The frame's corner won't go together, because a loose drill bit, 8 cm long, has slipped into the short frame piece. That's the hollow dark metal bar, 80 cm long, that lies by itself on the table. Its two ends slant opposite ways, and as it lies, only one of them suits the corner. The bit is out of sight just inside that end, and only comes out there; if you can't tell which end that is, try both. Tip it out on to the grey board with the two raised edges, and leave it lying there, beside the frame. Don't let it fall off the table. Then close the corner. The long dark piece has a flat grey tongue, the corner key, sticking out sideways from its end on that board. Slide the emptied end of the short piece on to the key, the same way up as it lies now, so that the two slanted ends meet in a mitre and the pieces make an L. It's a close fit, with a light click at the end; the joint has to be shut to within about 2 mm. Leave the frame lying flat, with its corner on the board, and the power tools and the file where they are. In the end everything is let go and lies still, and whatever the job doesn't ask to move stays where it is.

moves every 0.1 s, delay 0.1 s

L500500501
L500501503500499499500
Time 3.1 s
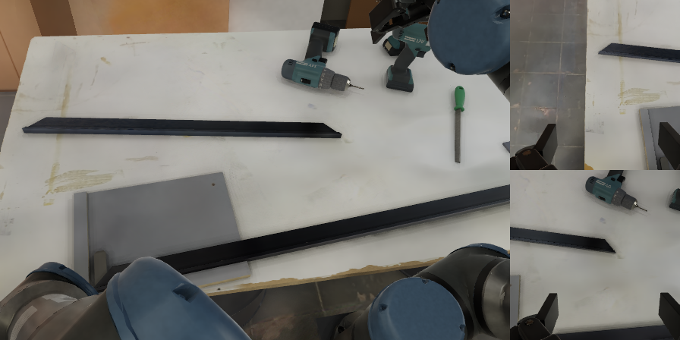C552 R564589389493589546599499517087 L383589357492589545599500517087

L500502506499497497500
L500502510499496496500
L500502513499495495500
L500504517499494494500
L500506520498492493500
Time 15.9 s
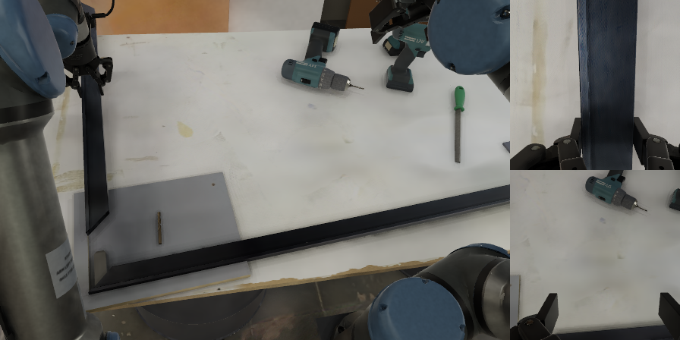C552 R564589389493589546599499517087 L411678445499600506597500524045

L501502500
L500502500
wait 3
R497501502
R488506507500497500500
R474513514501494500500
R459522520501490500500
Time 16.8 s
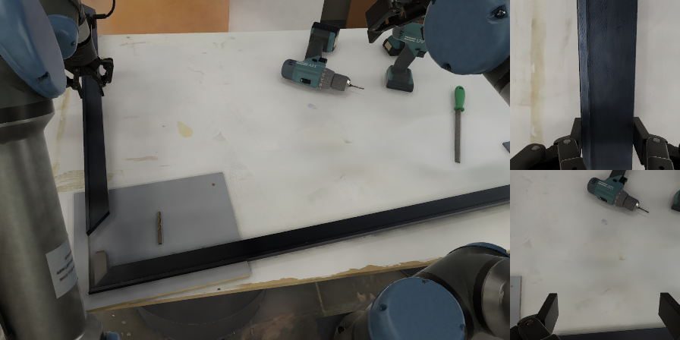C552 R560590391491588546598499520087 L411679445499600506597500524045

R445528522501488501500
R433536523500486501500
R421543519501483501500
R412549513501481500500
R405554503502479501500
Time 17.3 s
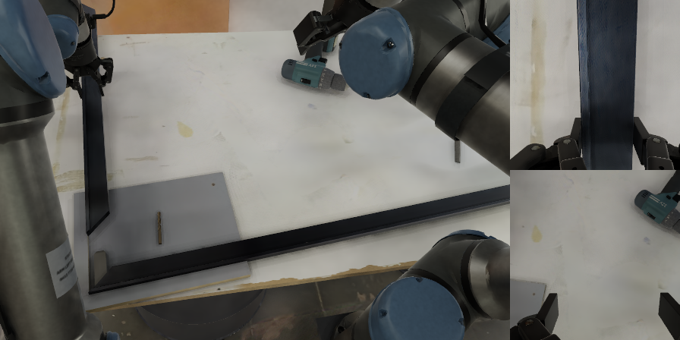C552 R524609402478587544589500545087 L411679445499600506597500524045

R401559493501479501500
R401564481501477501500
R403566468501476501500
R409567456502476502500
R416566445501476502500
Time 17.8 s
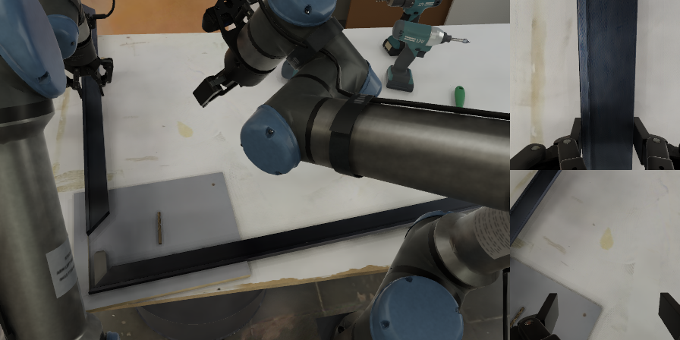C552 R484635393463586536569500572087 L411679445499600506597500524045

R426565437501476502500
R437562431501476501500
R449558428501478502500
R460552428501479501500
R470546430501480502500
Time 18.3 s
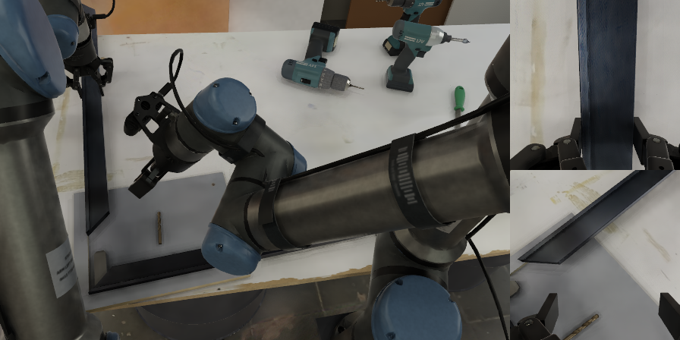C552 R455662362449584521539501592087 L411679445499600506597500524045

R479540434501481501500
R487534441501484502500
R492528449500486501500
R496522459500489501500
R498516470500491500500
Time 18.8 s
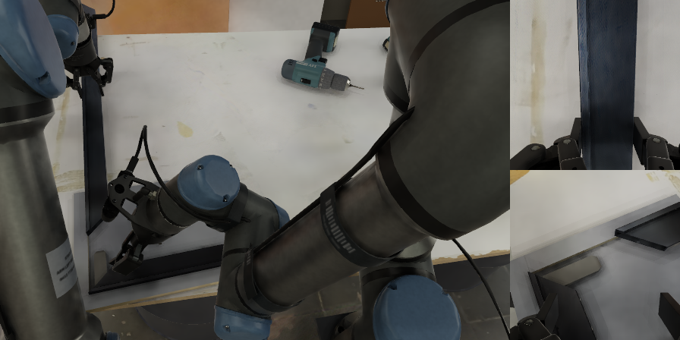C552 R447677337444582508515500599087 L411679445499600506597500524045

R500509482500495500500
R501504492
R501501498
hold
hold
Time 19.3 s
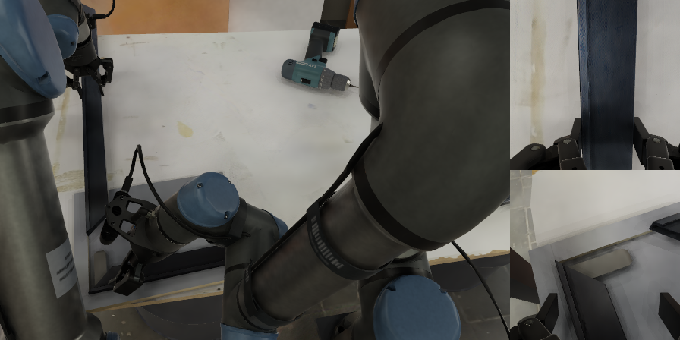C552 R447680332443582506511500599087 L411679445499600506597500524045

hold
R499503499 L501503497
R498505499 L502506494
R497506499 L502507492
R496505499 L502506493
R496505499 L502505494502500500490
R496505499 L502505494
R496506500 L501503493
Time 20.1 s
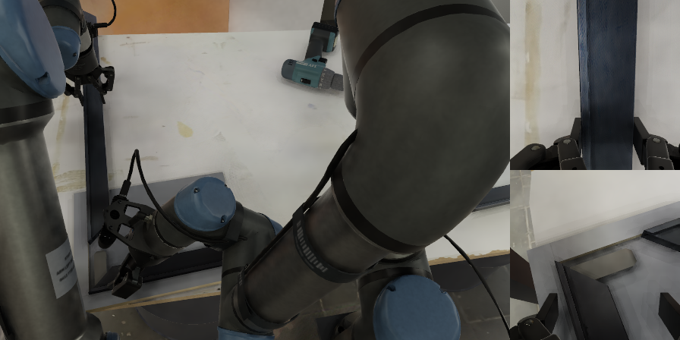C552 R446683332443582506510500599087 L412683441499600507597500524045

R495506500 L500502491
R496505500 L500500493
R496505500 L501499493
R496506500 L501500493
R496505500 L501500493
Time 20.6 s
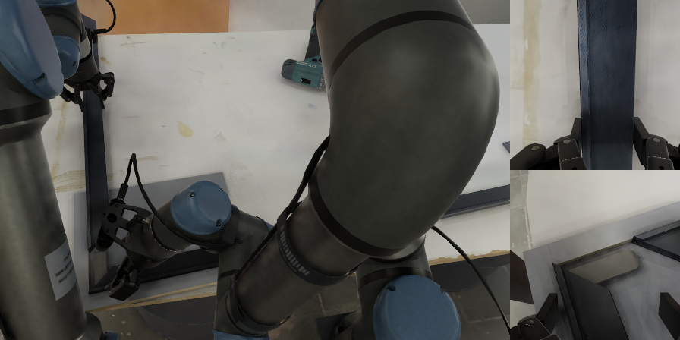C552 R445685332443582506511500599087 L412685438499600507597500524045

R496505500 L501500494
R496505500 L502499492
R497505500 L501499494
R498502500 L502499494
L502500493
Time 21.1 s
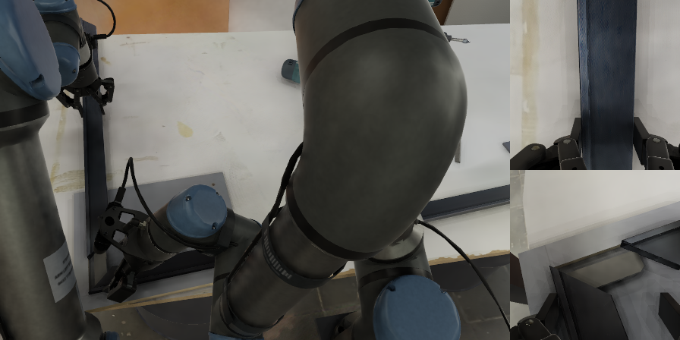C552 R443687332443582506511500599087 L412685435499600507597500524045

L503501490
L503500490
L502499494
L503499494
L503500493
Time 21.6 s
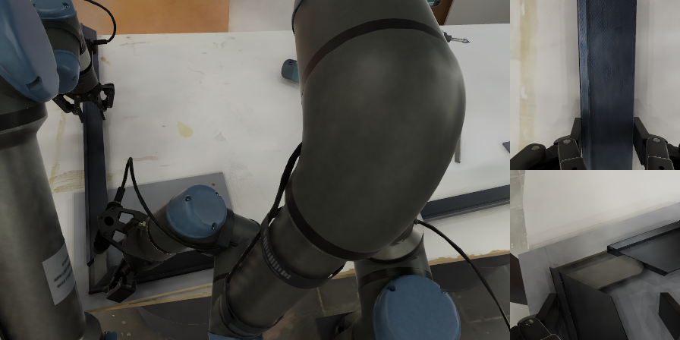C552 R443687332443582506511500599087 L413686431499600507597500524045

L503500494
L503499494
L503499493
L503499493
L503499494
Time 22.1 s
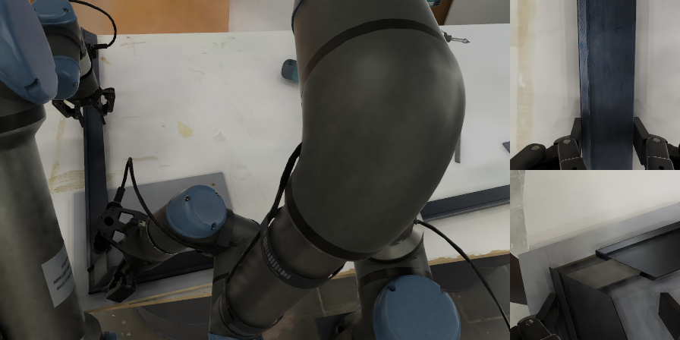C552 R443687332443582506511500599087 L414687428499600507597500524045

L503500493
L504500490
L504500490
L504499490
L504499490
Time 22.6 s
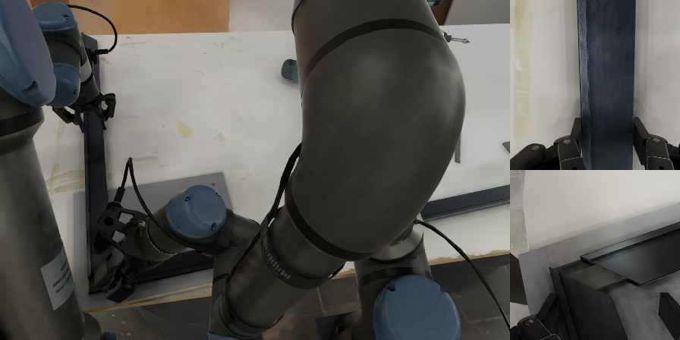C552 R443687332443582506511500599087 L415688423499600507597500524045

L504499490
L504499490
L503500492
L503499493
L503499493
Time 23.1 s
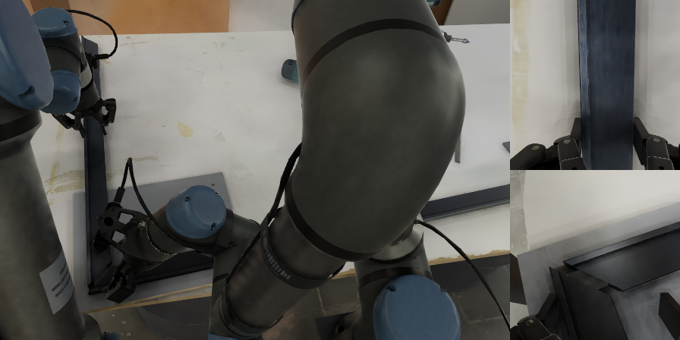C552 R443687332443582506510500599087 L416688420499600507597500524045

L503499492
L503499493
L503499494
L503500493
L503500495
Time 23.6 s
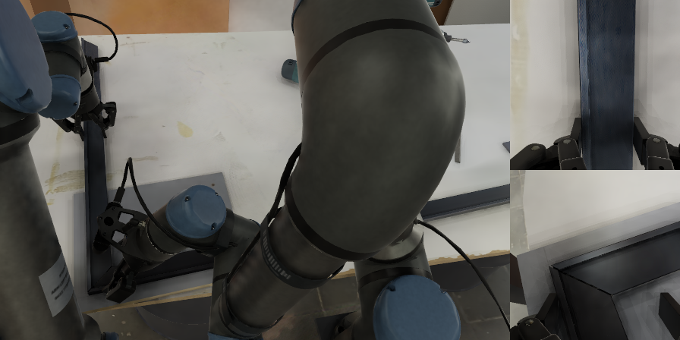C552 R443687332443582506511500599087 L416688417499600507597500524045

L502499495
L503500494
L503500493
L503501493
R500500500 L500500500500500500490
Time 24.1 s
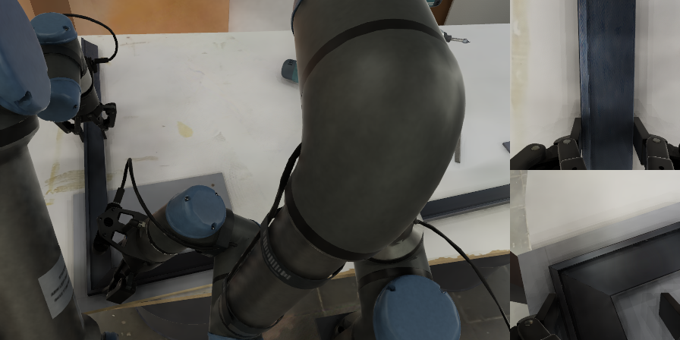C552 R443687331443582505510501599088 L417687417498600508597499524045

L500500500
hold
hold
hold
R501500499 L500501499500500500530
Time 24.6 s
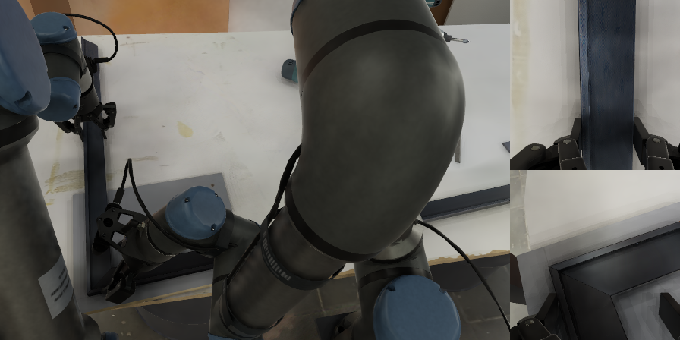C552 R443687331443582506511500599088 L416687417498600508597500524045

R501499498 L500502500500500500530
R501497497 L500502500500500500530
R501495497 L500501500500500500522
R503489499 L500492500500500500510
R506484501 L500483500
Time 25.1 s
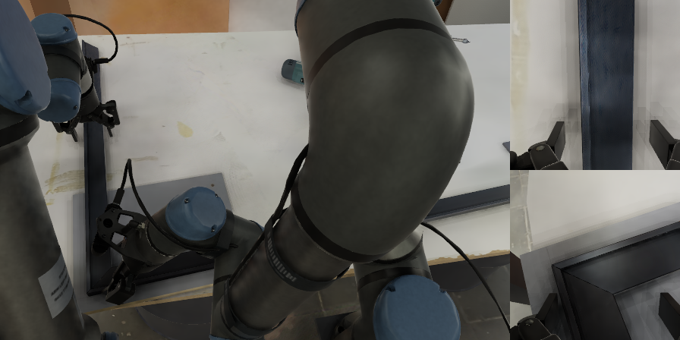C552 R444685331444582506511500599087 L416687417499600508597500524074

R513476508 L500469500
R519473514 L500462500
R524470520 L501457500
R524471521 L501458499
R521476519 L501465499
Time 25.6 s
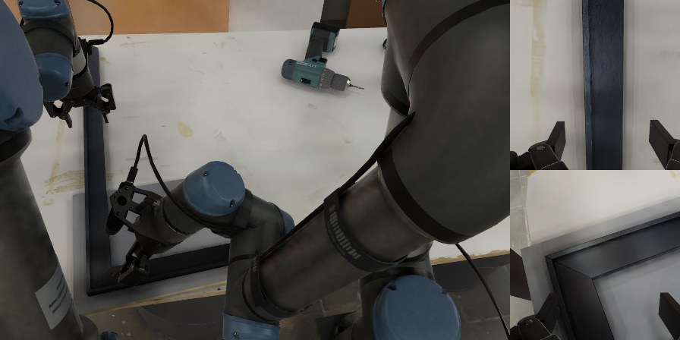C552 R452674337444582506511500599087 L416672417499600508597500524074

R516482515 L500473500
R509491508 L500485500
R504496503 L500493500
hold
hold
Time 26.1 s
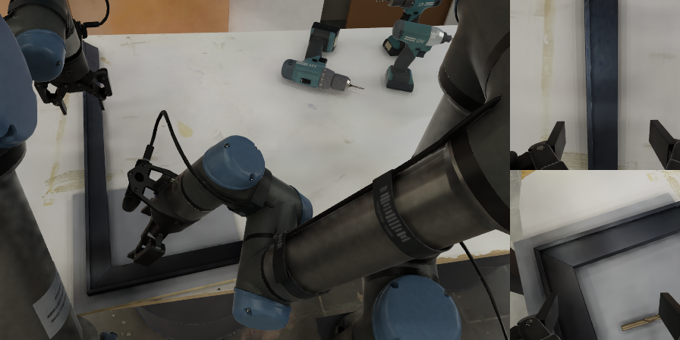C552 R456670341443582506511500599087 L417665417499600508597499524074

hold
hold
hold
hold
hold
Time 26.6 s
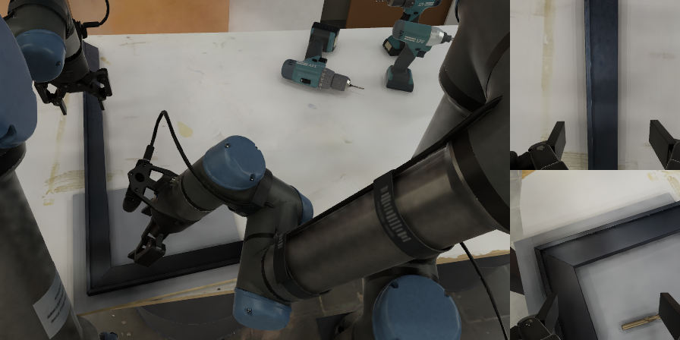C552 R456669341443582506511500599087 L417665416498600508597500524074

hold
hold
hold
hold
hold
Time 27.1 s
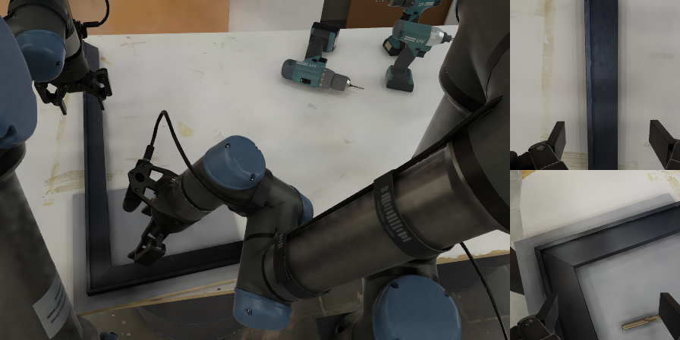C552 R456669341443582506511500599087 L417665416498600508597500524074

done
